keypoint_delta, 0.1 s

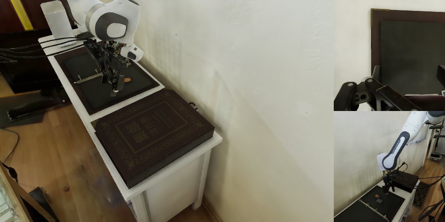R -251 528 685, -37 92 -13, -56 -11 82, 84. Camera 570, -2 69 72, 100 3 0

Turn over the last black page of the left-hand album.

R503519503503500504506504496
